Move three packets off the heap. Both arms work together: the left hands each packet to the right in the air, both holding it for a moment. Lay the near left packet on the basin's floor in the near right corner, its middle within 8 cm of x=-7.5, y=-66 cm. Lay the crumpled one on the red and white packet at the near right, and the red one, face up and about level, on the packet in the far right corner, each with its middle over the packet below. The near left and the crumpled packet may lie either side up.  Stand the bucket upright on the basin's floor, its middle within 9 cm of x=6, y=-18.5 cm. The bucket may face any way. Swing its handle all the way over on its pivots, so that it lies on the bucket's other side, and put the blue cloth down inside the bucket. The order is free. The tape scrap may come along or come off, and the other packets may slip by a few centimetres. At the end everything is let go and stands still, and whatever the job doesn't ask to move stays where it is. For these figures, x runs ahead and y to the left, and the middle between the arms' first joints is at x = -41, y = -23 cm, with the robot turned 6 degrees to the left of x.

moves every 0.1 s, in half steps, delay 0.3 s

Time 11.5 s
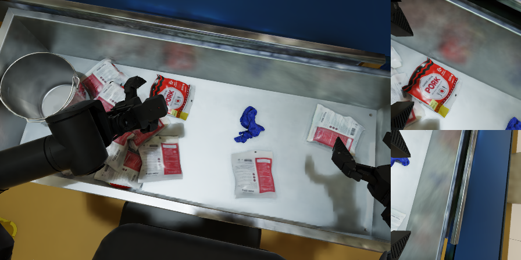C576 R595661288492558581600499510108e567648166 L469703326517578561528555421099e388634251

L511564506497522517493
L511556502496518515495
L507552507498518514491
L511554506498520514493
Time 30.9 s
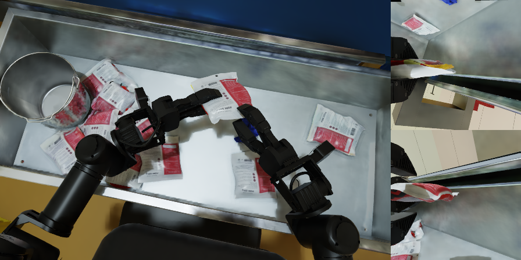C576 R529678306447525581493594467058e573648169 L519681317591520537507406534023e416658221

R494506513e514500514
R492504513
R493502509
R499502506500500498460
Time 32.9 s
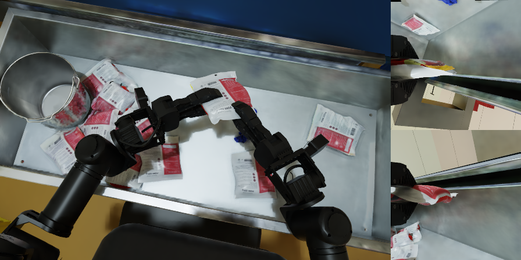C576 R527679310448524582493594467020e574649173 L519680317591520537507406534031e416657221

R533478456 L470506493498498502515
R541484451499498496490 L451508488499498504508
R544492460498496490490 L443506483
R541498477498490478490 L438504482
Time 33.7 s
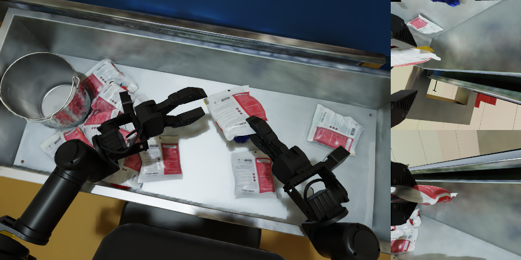C576 R537680299448534578506593463020e584642166 L508676312591518537505406533069e406653216

R538506508497482466490 L428504493494486511500
R538506508497482466490 L424504494492482513500
R542508507498484464490e536484533 L423502498492480513500
R539510506498484464490e531484531 L423502498492478511500
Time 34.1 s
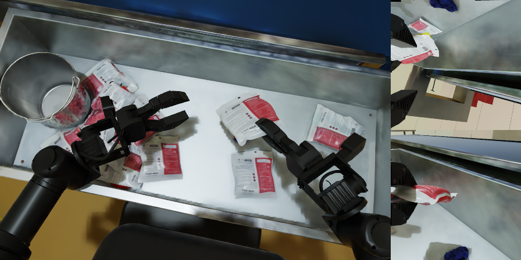C576 R546684299450552569536585462020e595637172 L495674309589520540506406535069e398648209

R540510508497484466490 L421502501492478511500
R540510508497484466490 L421502499492480511500
R537510506497484466490 L421500501492480511500
R537512506496484464490 L421502499492480513500
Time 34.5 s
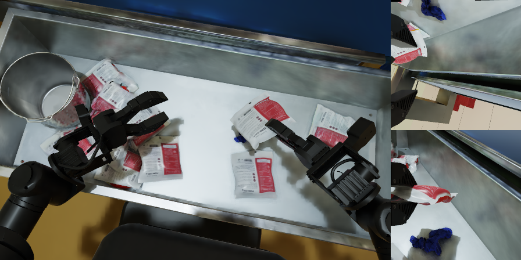C576 R554687299457565563558573464020e601634178 L483672309583527550507408539069e395643199

R537512506496484464490 L421502499492480513500
R535510506497484466490 L421500499492478511500
R535510506497484466490 L421500499492478511500
R537512506497484466490 L421500499492480511500
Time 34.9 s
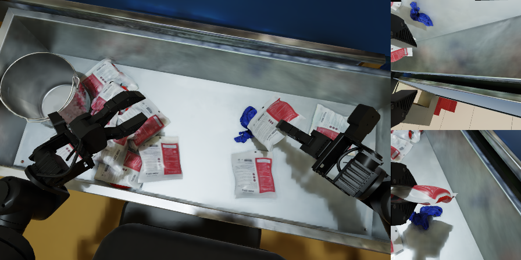C576 R563691299469577556578554469020e608630185 L469670308573534558507411544069e393638189

R537512506495482466490 L419500499492480511500
R539512506494484464490 L419500499492478511500
R540510510496484464490 L419500499490478512500
R535512506497484466490 L421500499492480511500
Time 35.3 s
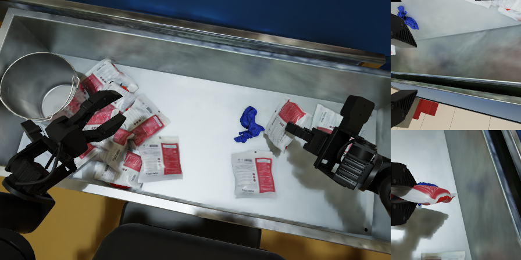C576 R572695299486586549594528478020e611628193 L453667308561542567505413549069e395632180

R537514506497484466490 L421498499492480513500
R537514506494484464490 L420502497490478512500
R539514506494484464490 L422500496492478511500e493472481
R536512508497484466490 L426504496492480511500e487470484
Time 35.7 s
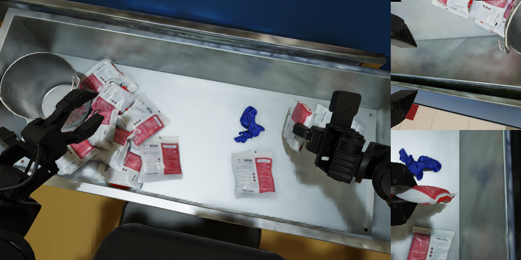C576 R580698300502589545599505487020e612627199 L441666308550548572504416554069e396629175

R537514506495484466490 L432506493492482511500
R535514504495484466490 L432508493492480511500
R535514506495484466490e487514520 L432512493492478511500
R535516504495484466490e485514519 L430516493492478511500e493484493
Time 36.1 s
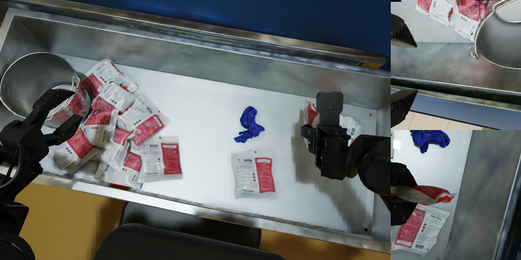C576 R590702300522588542597476500020e611628205 L426664308536555576501419558069e397625171

R535516504495484466490 L426520492490478512500e487480496
R537514504494484464490 L427528488490480512493
R537514504494484464490 L429530487492480511493
R537516502495484466490 L433540485489478510490
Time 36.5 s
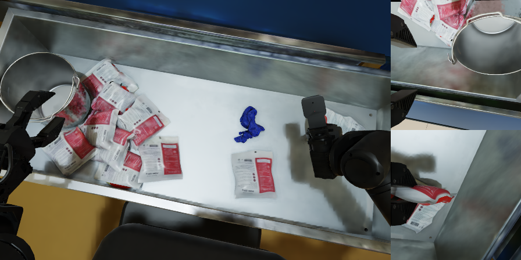C576 R599706301539582542587452512020e609630210 L414666307520561577498422562069e398623169

R537518502495484466490 L439546484489478510493e496498503
R520512501497490480490 L464530490493486507500e487490504
R516510501497492482490 L469530487493488507494
R525506504498490478490 L464530488493486507495
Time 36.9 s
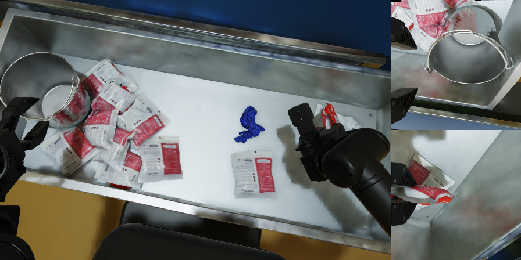C576 R607709302554571544570432523020e607631213 L402672305505565576493424565060e398623169

R525510502496490478490 L464534488493486505500
R512506500496494488490 L474522492495492505500e487494506
R511504502498496490490 L476520492497492505495e483492507
R513502504500496488490 L476520490495492505495
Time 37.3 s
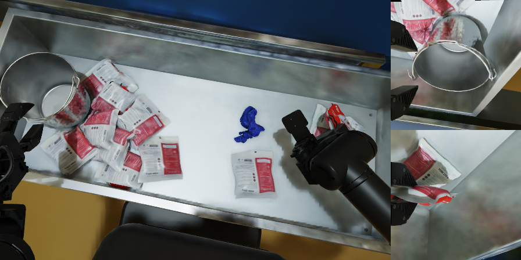C576 R611711302561564547559424528020e606631215 L397676304497567574491426567055e397623170

R512504502498496488490e502492514 L478520489494492503500
R509502503499496492490e505490515 L479516493496494503500
R511498506501496492490 L481514493497494505500
R512500502501496492490 L479514493497494505500
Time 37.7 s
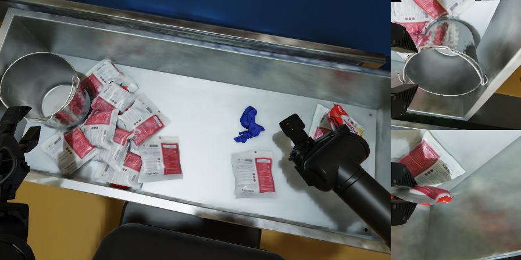C576 R613712301564561547552421531020e606632216 L394679303493568573489427568051e396623170

R510502500499496494490 L483514493496494503500e489496506
R509502503499498494490 L481514493496494503500e487494506
R511498502499498494490 L485514492496496503500
R504498501 L487510494
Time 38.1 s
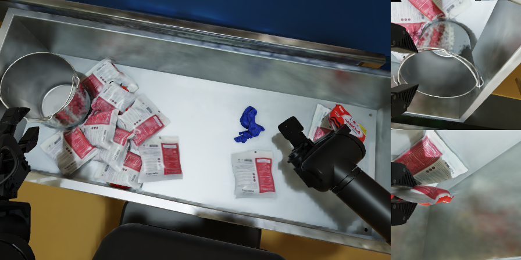C576 R615713302566558548548419533020e606631218 L392680302490568572489427568051e396624171

L489508494
R502496502 L489506496
R502496502 L489506496
L489506496
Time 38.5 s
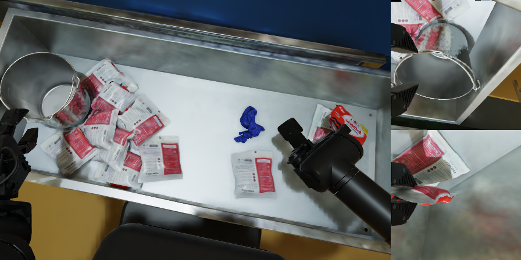C576 R616713302566557549546418534020e605631218 L391681302489569572488428568051e395624172

L489506496
L493504497
L496502499
hold
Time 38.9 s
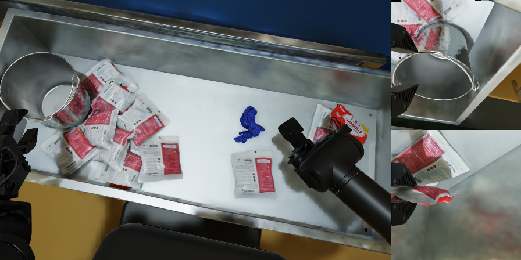C576 R616713302567557549545418534020e606631218 L391681302488569571488428568051e395624172

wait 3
R500516502504500497490 L497514507
R500532502505500493490 L494528513500502500500
R497544494503500493490 L495536517500504500500
R497546492503500493490 L494538515
R499544494503500493490 L495536517500504500500
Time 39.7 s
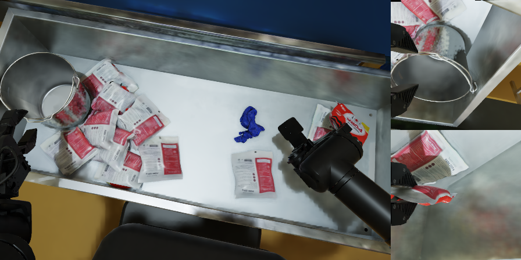C576 R617714303568553550543415531020e604632218 L389684303488569571488428568051e394625173

R497546494503500493490 L497534517
R499542496 L497526519
R502540498502502498490 L501522520
R506534501500502498514 L501518520
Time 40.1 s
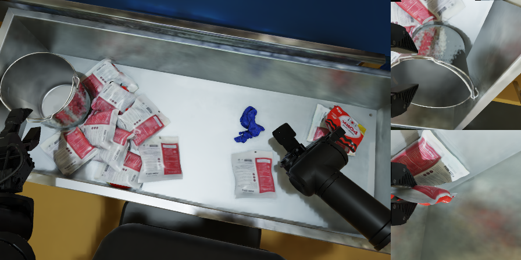C576 R617722303570549552539413529020e600636219 L388691305489569571490428569051e393627176

R504532501500500500514 L499520520
R502530500498500502530 L500508514
R499526496498500502523 L502494510
R484516488497500505517 L502482502
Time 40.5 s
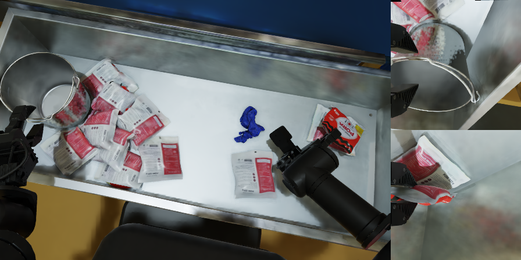C576 R617728303571547552538412528024e595639221 L387695309489570571490428569051e392630180

R472508478493500507507 L502472500
R465504473493500509505 L502468500500502500489
R470502475495500509500 L500466502500500500489
R474480478488502514500 L500458510502500500471
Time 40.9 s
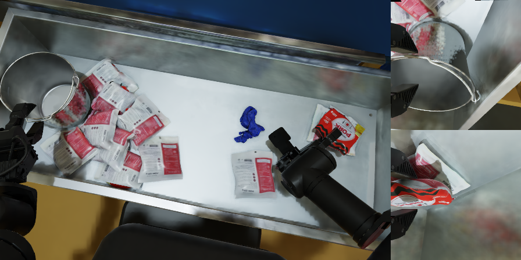C576 R616732302570549552539413529050e594640221 L387694310490570571490429569051e392630181

R479456481483502521500e541474481 L501452516504500499476
R484426499484500527505e552458485 L498444523502500502472
R483420497480500530505 L497442529502500500482
R465436510485504531507 L497438543504502499488
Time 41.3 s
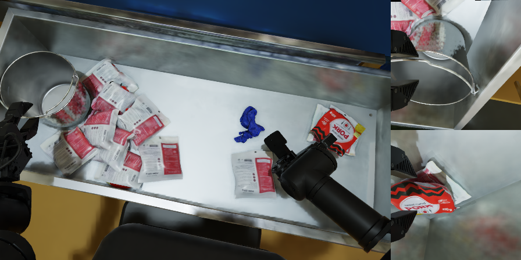C576 R610729298566558548546419535054e598638218 L387688311490570570490429570032e390629181

R447454525489508532505 L494442548502502500495
R431486523491510532507 L494450552e487520547
R428502528495510529505e486498537 L494458550e490522548
R434514521494508525500e487496534 L495468543
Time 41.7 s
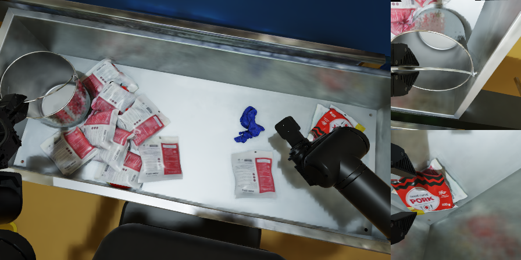C576 R603716298551578536565438544061e605630219 L386676317490571570490429570006e387630187

R441510524496508523505 L493476544
R431514521494510525500 L493480546
R430514519494510525500 L495484543
R431512521494510525505e481496533 L498488539500500500493
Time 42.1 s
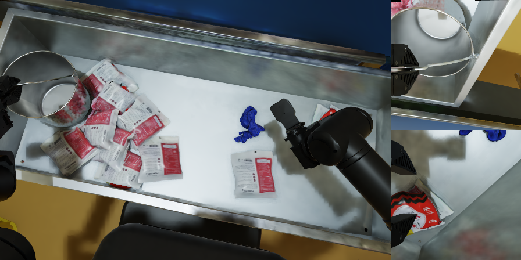C576 R592716302539586531576450542065e603630225 L385671325490570570490429570007e385632194

R429514522494510527500e483492535 L500490536500500500493
R437512522496508523500 L499492533502500500493
R432514519494508523500 L501484520
R428514520492508526500 L504478510
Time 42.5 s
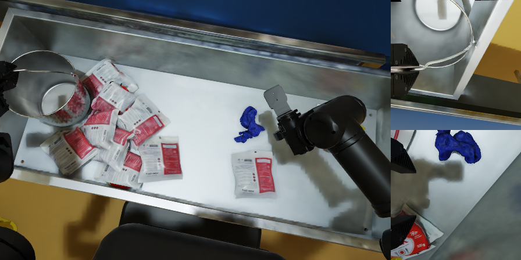C576 R578719306525593526586466538070e598631231 L384668333490570570490429570008e382633203

R434510521494508525500 L505472507
R461506512496506515500 L504472510
R467506507496506511507 L502468512506500501493
R463506508496506513507e495490517 L502468510
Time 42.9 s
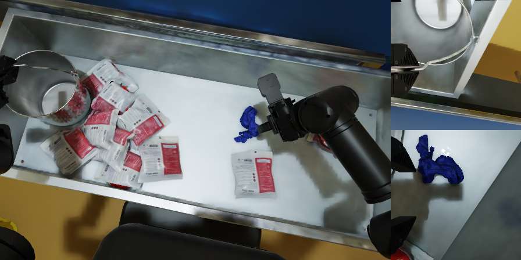C576 R564721311509597520593484534072e594631237 L384667335490572569490430571008e381633207

R461506510498504514505e499488516 L502468510506500501493
R477506506497502509500 L502470510507502503493
R482506501497502507500 L500472510505502503493
R478506502497502509500 L500474510
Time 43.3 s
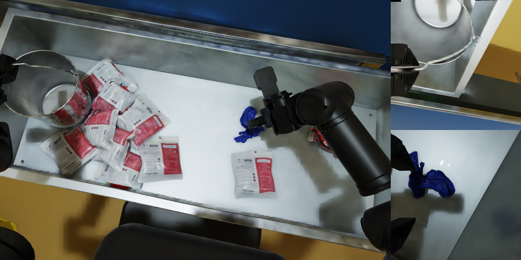C576 R558722313503598519595492531077e592631240 L385665335490572569489430571008e381633207

R480506501497502507500 L500476510
R484504501499502504500 L502476510506500501493
R482502501499502506500 L502476510506500501493
R484504501497502507500 L502476510506500501493
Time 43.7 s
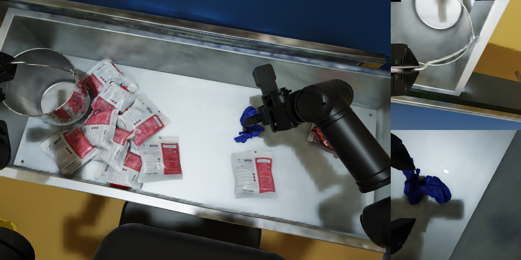C576 R555723314499598518595496529078e591630241 L385664335490572569490431571008e380633208

R482504501497502507500 L499476508
R488502500 L499478508
R491502497 L499480508
R493502497 L501482508
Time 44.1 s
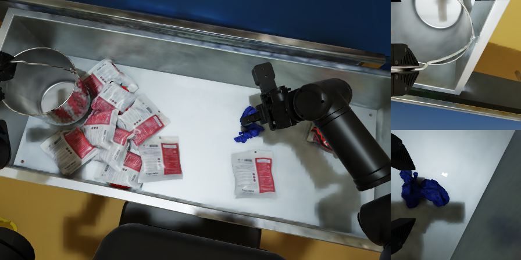C576 R553723315496598517596499528078e590630242 L385663335490572569490430571008e380633208

R493502497 L501482508
R493502497 L499484508
R495502497 L499490504
R495502497 L498494502
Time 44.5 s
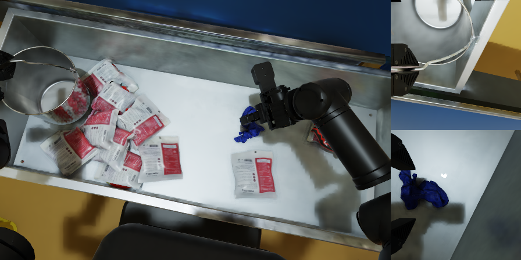C576 R553723315496598517596500528078e590630242 L385662336490571570490429570008e380633208

hold
hold
hold
hold
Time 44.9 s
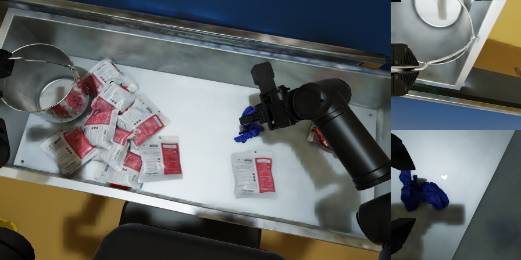C576 R552723315495599516596500528078e590630242 L385660336490570571490429569008e380633208

hold
hold
hold
hold
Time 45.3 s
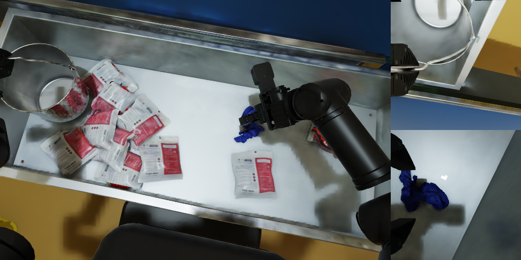C576 R552723315495599516596500528078e589630242 L385660337490570571490428569008e380633208

hold
hold
hold
hold
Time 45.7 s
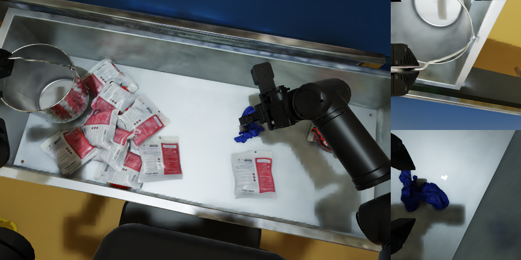C576 R552723315495599516596500528078e589630242 L385660337490570571490428569008e380633208

hold
hold
hold
hold
hold
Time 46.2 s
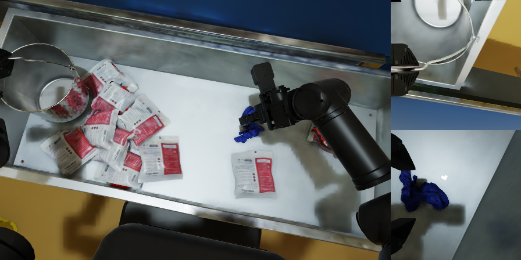C576 R552723315495599516596500528078e589630242 L385660336490570571490428569008e380633208

hold
hold
hold
hold
hold
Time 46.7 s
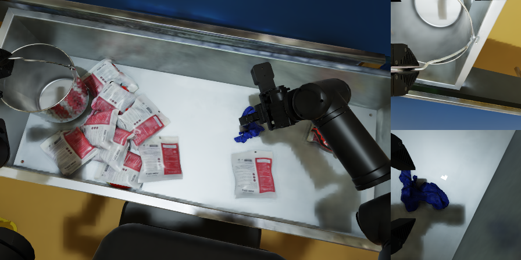C576 R552723315495599516596500528078e589630242 L385660336490570571490428569008e380633208

hold
hold
hold
hold
hold
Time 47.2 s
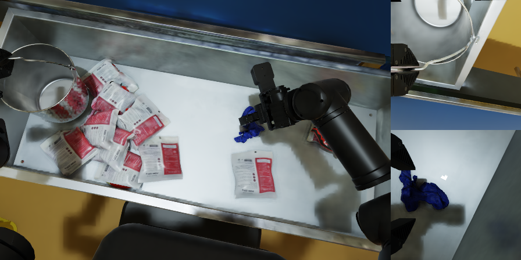C576 R552723315495599516596500528078e589631242 L385660336490570571490428569008e380633208

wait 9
R499530508500504500500
R499558516500506500500
R500568512498506498500
R500560512500506498500
R500552510
R501546506498504498500
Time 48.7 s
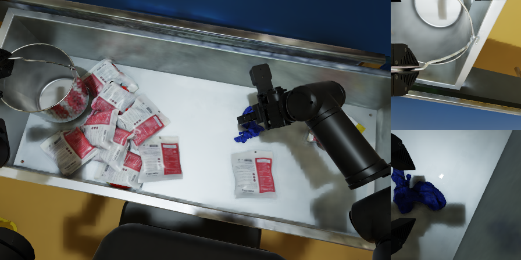C576 R552731317495598517597501525078e586632244 L385660336490570571490428569008e380633208

R503536506
R503522506
R504518501500500500495
R504518501500500500495
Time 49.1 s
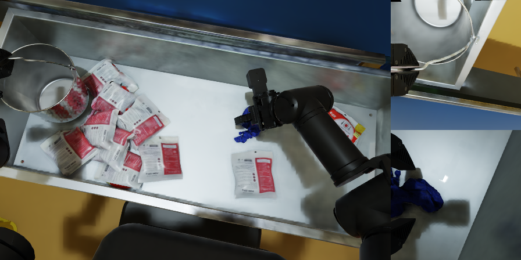C576 R551741319496599516598501522078e580633246 L385660336490570571490428569008e380633208

R504518499500500498494
R502514500500500498494
R502514500500500500494
R504514499500500500495
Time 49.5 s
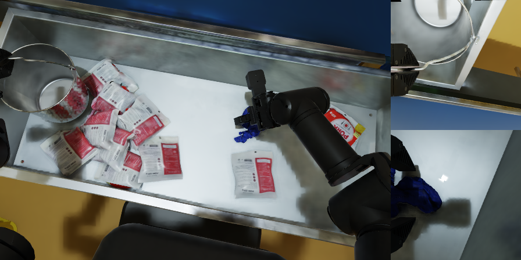C576 R551745320496599517598501522074e577633247 L385660336490570571490428569008e380633208

R504514499
R502510500
R504504499500500498495
R504500501500500498495
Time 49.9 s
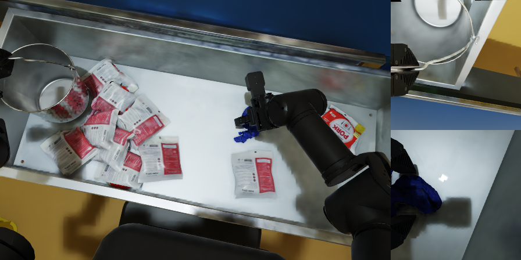C576 R551747320496598517598501521068e576634248 L385660336490570571490428569008e380633208

R504500501500500500494
R502500500500500500494
R504500499500500498494
R504500499500500500494
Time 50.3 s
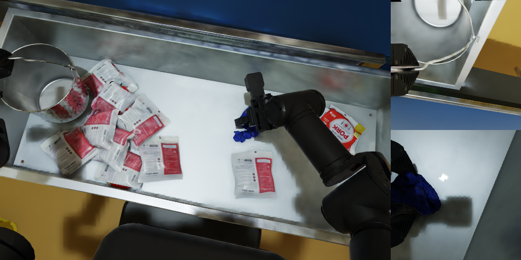C576 R551748319496599517598501521064e575634248 L385660336490570571490428569008e380633208

R502500500500500500495
R502500500500500500495
R502500500500500500507
hold
